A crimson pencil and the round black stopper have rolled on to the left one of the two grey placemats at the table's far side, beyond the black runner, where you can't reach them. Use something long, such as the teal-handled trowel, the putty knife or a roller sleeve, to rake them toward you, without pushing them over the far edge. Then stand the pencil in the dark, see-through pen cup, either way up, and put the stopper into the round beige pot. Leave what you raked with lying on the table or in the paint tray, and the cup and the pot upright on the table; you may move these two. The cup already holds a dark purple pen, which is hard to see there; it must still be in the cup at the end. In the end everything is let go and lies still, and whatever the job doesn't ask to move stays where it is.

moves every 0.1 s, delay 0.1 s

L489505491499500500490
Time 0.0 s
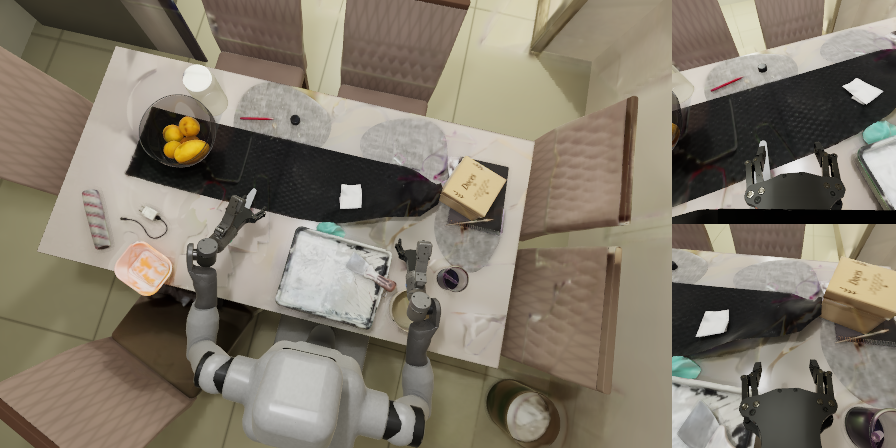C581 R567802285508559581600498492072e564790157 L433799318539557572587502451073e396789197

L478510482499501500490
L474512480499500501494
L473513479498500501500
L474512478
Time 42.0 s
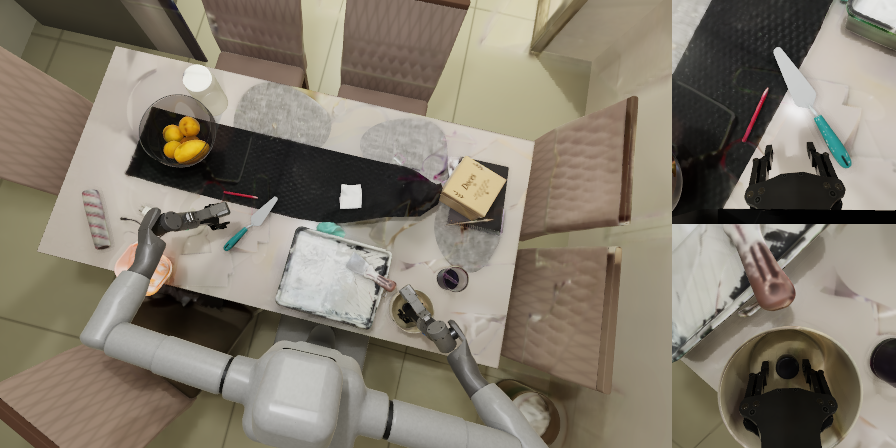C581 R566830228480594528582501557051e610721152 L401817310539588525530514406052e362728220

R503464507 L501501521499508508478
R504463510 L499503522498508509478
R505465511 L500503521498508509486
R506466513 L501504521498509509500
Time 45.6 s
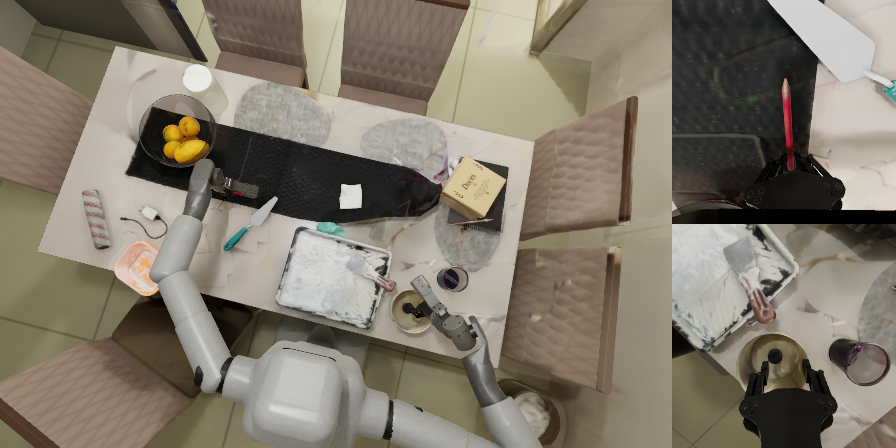C581 R570803235480594528582500557051e607712146 L401831335500600504483504402009e394736257

L500473502
L500491502
hold
hold
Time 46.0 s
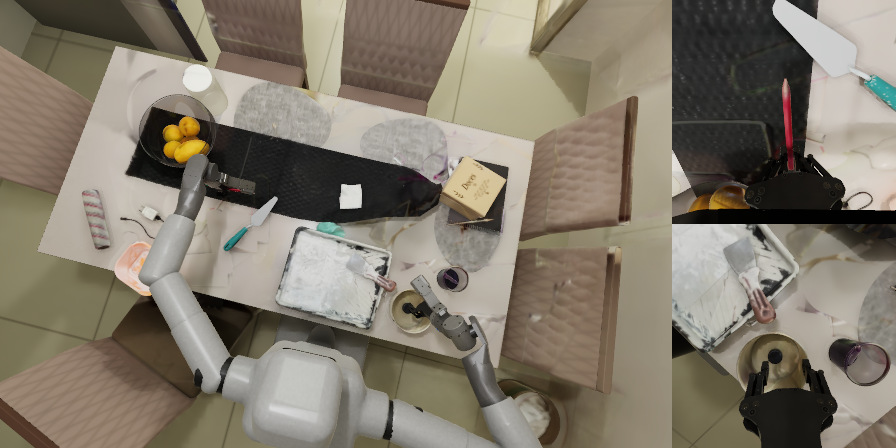C581 R570803235480594528582500557051e608713146 L401822335501600505483505402009e390731255

R493492511502500502491 L512493497502499496492
R486484522504499505491 L525487494504497492492
R483480529505499507494 L530483493505497490492
R489487520504500504500 L520488495503499493492
R489487519504499504500 L520488496503499493492
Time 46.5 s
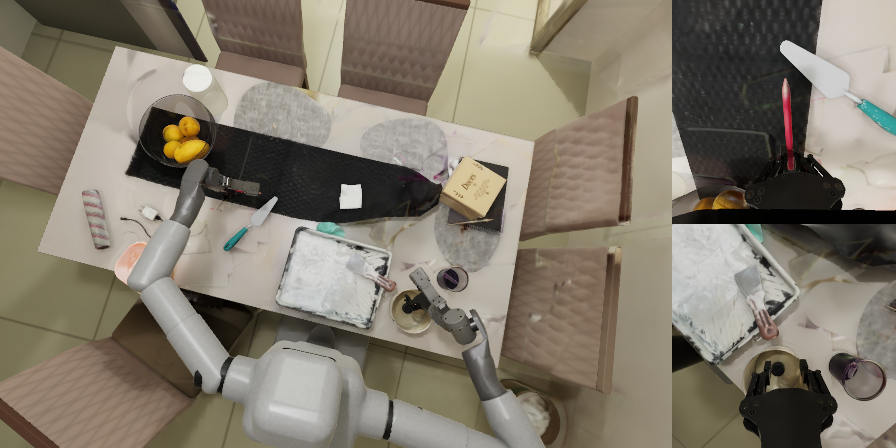C581 R565797243474591533582503557043e609716149 L410818333510599509486511401009e385729251

R485484523504499506500 L526486495504497491492
R483481528505499507500 L530484494505497491492
R489487519504500504500 L519489496503498494492
R489487519504500504500 L520490495503498493492
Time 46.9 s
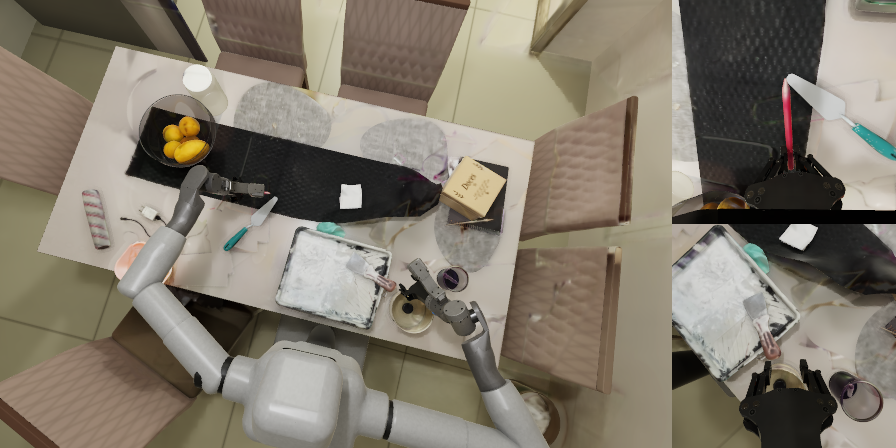C581 R559791252466586538581507558043e610722155 L421813330521597515492517402009e379729247

R485485524504499506500 L526488494504497491492
R482482529505499507500 L531488491505498490492
R488488519503500504500 L520492495503499494492
R488490519504499504500 L519494494502498494492
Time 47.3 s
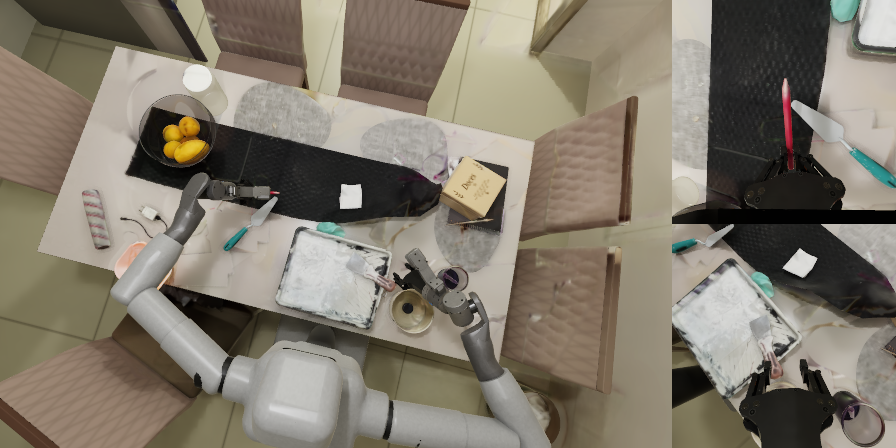C581 R553786261460581542580510559043e611726160 L430809328531593521497523403009e376729243

R483489525505499506500 L527493494504497491492
R479488529505499507500 L531493491505497490492
R486492519503499505500 L519496493503498494492
R486494520503500505500 L519497493502498494492
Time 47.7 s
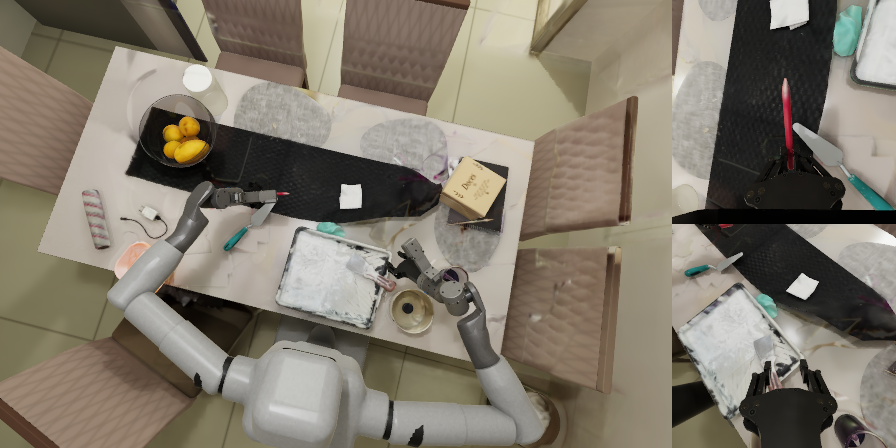C581 R546782270452575546578513561043e611733168 L441806325541587528504529404009e374730240

R481494526505500506500 L525496494504497492492
R476493529505499507500 L530497491504498491492
R485496518503499505500 L519499493502499494492
R484499519503499505500 L519499494502498494492
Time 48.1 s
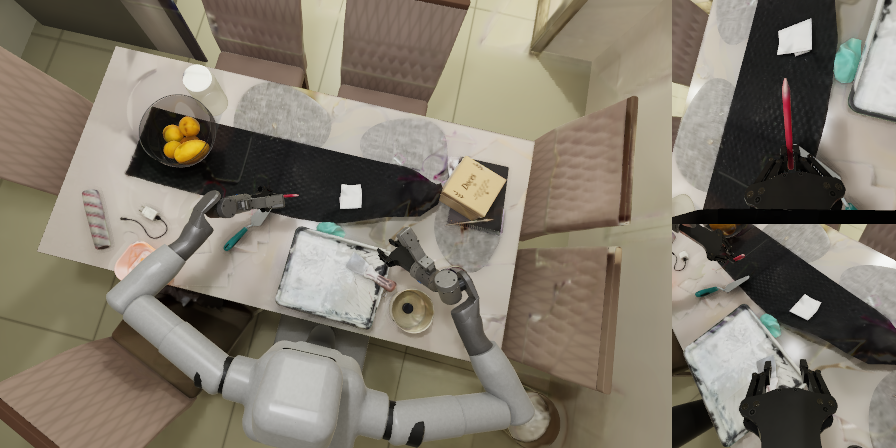C581 R539779280446568550577515562043e610739176 L451805323549580533510532406009e372731238

R480501524504499506500 L526498494504497491492
R475501527504499507500 L531500490504497490492
R485502517502500504500 L519501493502498494492
R484503518503499504500 L520500493503499494492
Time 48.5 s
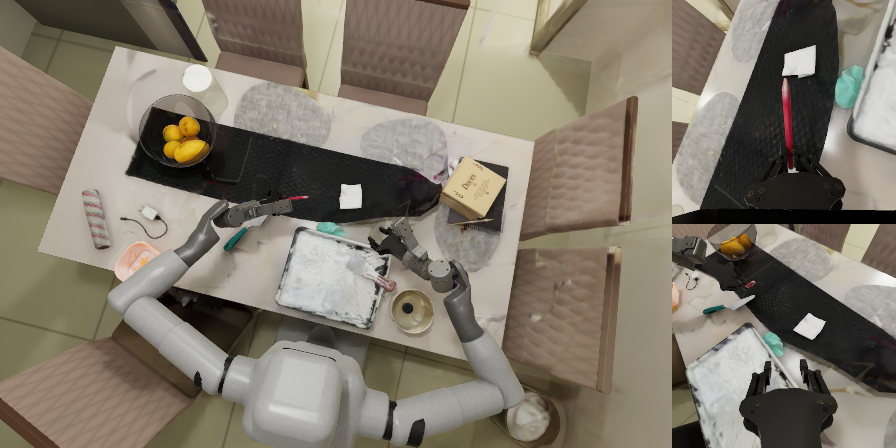C581 R531779289441561553575518563043e607745184 L461805321556573539518535408009e372733238

R480502524504499505500 L527498494505498491492
R475503526504499507500 L532501489504498490492
R484502518503500504500 L521501492502498494492
R494503506 L523501492502498493492e503513500
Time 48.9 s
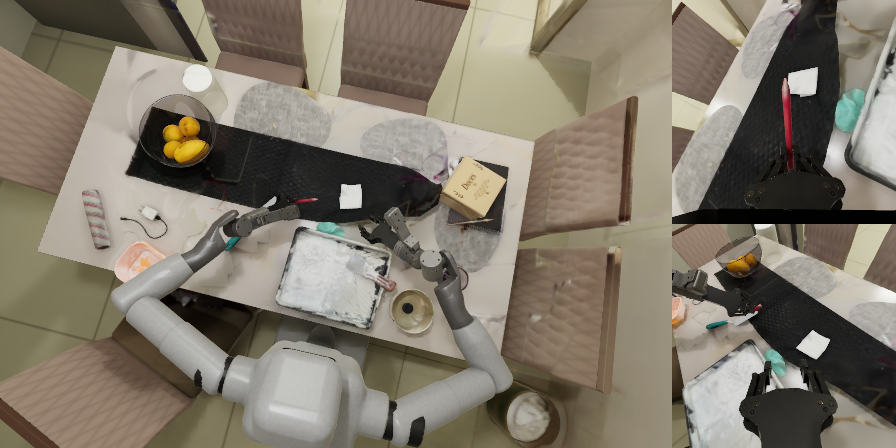C581 R525779298437553556574519565043e604749189 L470804319562564545526538411009e373736238

R499502500 L531499493504497490492e505518501
L533501488504498490492
R499502500 L533501488504498490492
L535500490504497489492
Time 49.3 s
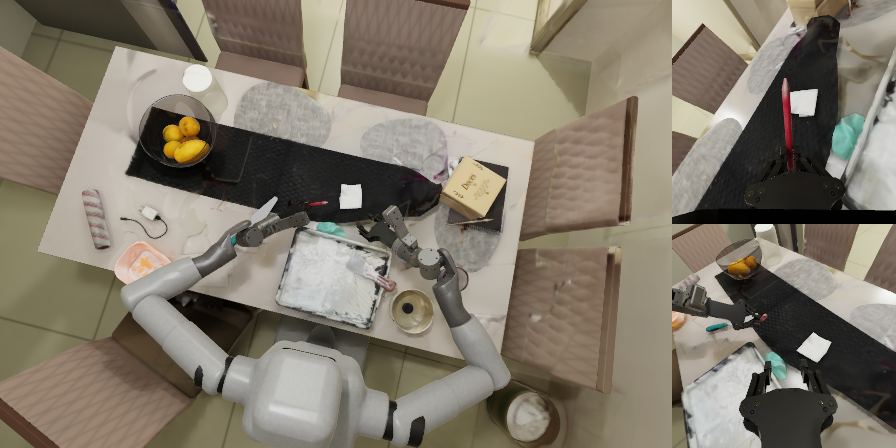C581 R524779299436553556574520565043e603750190 L481804316568552552535540415009e375742239

L533501489503498489492
L533501489504498489492
L532501490504497490492
L530503490503498491492
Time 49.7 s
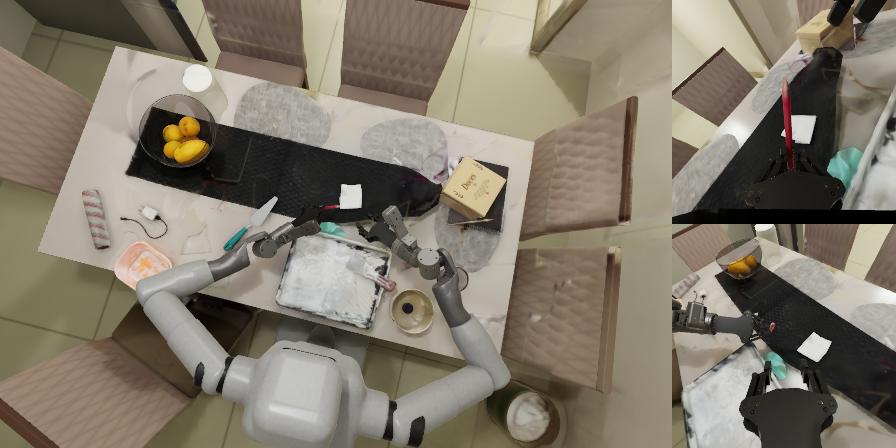C581 R524779299436553556574520565043e603750190 L495803313572537558545539420009e380749241

L518502494502499495492
L514502495501498496492e508516499
L514500497502498495492e509517498
L515502495502499495492
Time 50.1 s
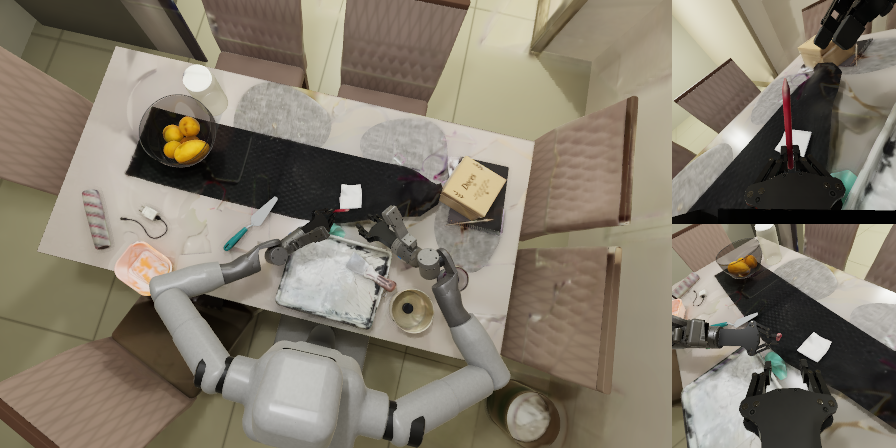C581 R524780299436553556574520565043e603750191 L504803310574528561550538422009e385756242

L511501498502498496492
L509501498501499497492
L508500498501499497492
L507500499
